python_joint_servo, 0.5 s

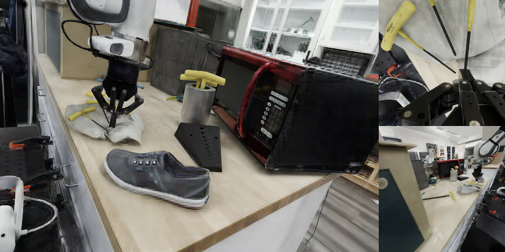R joints 1 -14 -20 -155 -12 133 107, 342 -127 60, -14 -2 -99, 88 -46 -12, 3. Camera 144 -657 307, 61 70 -38, 79 -59 18
arm.servo_j([0.017, -0.242, -0.353, -2.698, -0.214, 2.328, 1.868])
arm.gripper.move(0.003)

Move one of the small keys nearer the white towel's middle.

arm.servo_j([0.018, -0.213, -0.359, -2.687, -0.206, 2.360, 1.846])
arm.gripper.move(0.000)
